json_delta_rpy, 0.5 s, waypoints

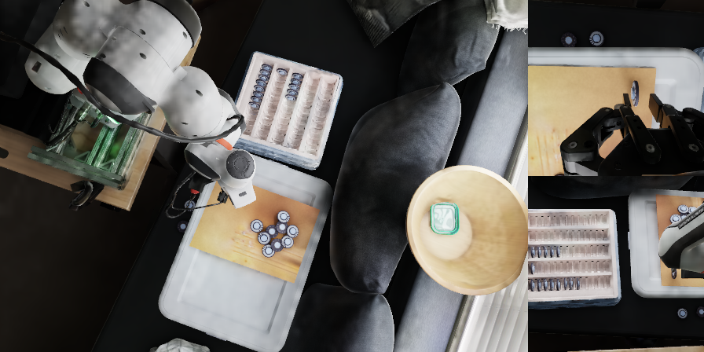R 354 -111 -111, -18 0 -98, 1 100 0, 32. Camera 553 -318 1200, -7 20 -98, 94 34 0

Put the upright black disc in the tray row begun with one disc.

{"arm": {"position": {"x": -0.2, "y": 0.7, "z": -17.9}, "rotation": {"roll": 0.2, "pitch": -0.1, "yaw": 0.8}, "grip": 0.37}}
